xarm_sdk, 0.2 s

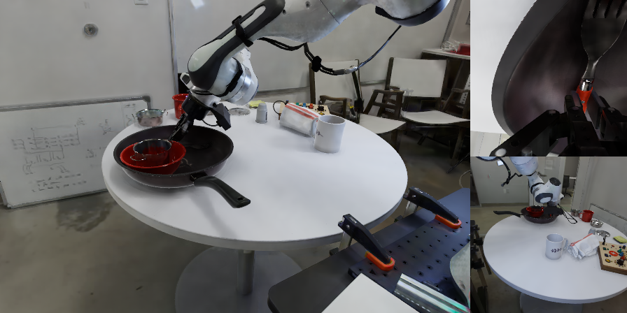R 743 219 27, 26 52 -82, -89 45 0, 14. Camera -36 470 399, 76 -46 -46, -51 -86 2
arm.set_servo_cartesian([742.7, 218.6, 27.0, 179.8, 35.2, -116.7])
arm.set_gripper_position(140)

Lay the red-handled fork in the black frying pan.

arm.set_servo_cartesian([742.0, 217.4, 29.3, 179.5, 35.2, -116.9])
arm.set_gripper_position(0)
